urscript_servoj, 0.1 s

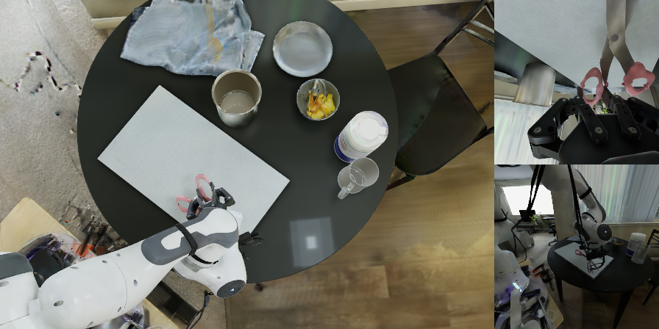R joints -45 15 13 -133 66 124 -148, 507 -120 134, 43 66 -62, -88 45 -13, 39. Camera 455 -314 1327, 15 12 -98, 63 -78 0
servoj([-0.7827, 0.2603, 0.2303, -2.3229, 1.1492, 2.1613, -2.5764])
rq_move(141)

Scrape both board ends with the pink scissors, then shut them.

servoj([-0.7938, 0.2461, 0.2395, -2.3343, 1.1543, 2.1668, -2.5862])
rq_move(254)
